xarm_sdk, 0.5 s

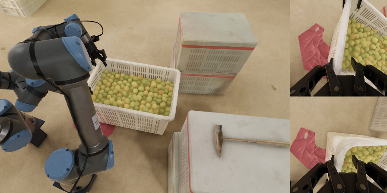R 542 87 279, 0 -47 -88, 51 -76 41, 56. L 332 5 283, 51 -11 -85, 51 -76 40, 56. Camera 42 -585 1073, 48 32 -82, 56 -83 0
right.set_servo_cartesian([541.6, 87.1, 279.1, 155.4, 13.6, 27.6])
right.set_gripper_position(544)
left.set_servo_cartesian([331.9, 4.6, 283.2, 154.8, -19.2, 42.7])
left.set_gripper_position(544)

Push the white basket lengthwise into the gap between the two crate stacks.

right.set_servo_cartesian([544.3, 79.8, 281.9, 155.3, 13.6, 27.5])
right.set_gripper_position(547)
left.set_servo_cartesian([334.2, 0.2, 286.8, 154.8, -19.2, 42.6])
left.set_gripper_position(545)
